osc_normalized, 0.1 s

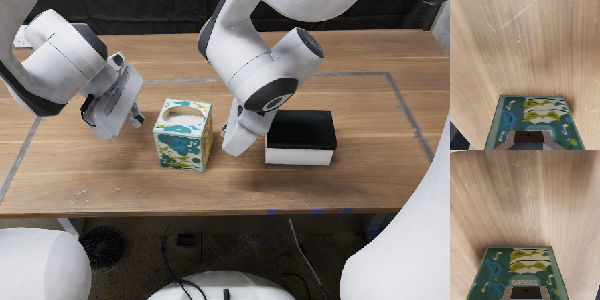R 439 -22 110, 9 52 -85, -98 19 1, 0. L 481 186 109, -10 -52 -85, 98 -18 0, 0. Camera -127 -16 695, 66 0 -76, -2 -100 -2

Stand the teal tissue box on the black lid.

[-0.004, 0.001, 0.001, 0.000, 0.000, 0.000, 1.00, 0.000, 0.000, 0.000, 0.000, 0.000, 0.000, 1.00]
